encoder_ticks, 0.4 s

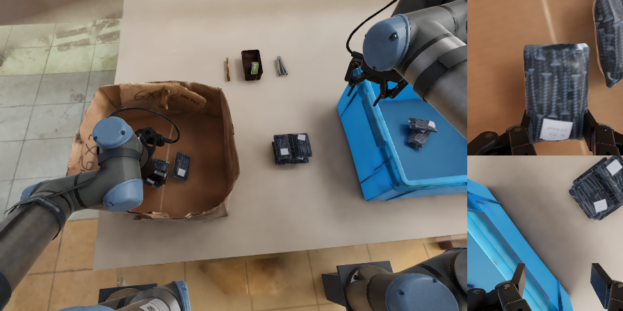R joints -76 -95 -93 -91 93 -130, 501 -344 270, -16 1 -99, 59 80 -9, 65. L joints -80 -91 -136 -45 89 30, 384 278 52, -3 -2 -100, -36 -93 3, 47. Camera 119 55 835, 39 -5 -92, -9 -100 2
1189,965,991,1016,3107,571,65,1137,1014,503,1537,3062,2392,47

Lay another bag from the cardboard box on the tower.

1124,1012,1072,909,3086,702,65,1137,1014,503,1537,3062,2392,7
